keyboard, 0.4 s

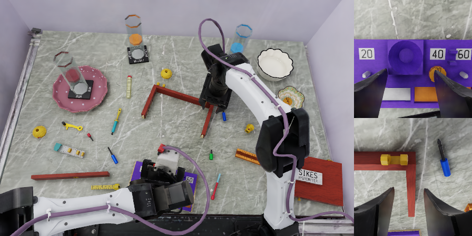R 157 794 389, 5 99 15, 95 0 -32, 41. L -6 798 137, 14 77 63, 98 -1 -21, 68. Camera 851, 4 92 40, 100 -5 0

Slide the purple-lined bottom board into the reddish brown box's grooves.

R> f8 x1 L> f8 w1 x1
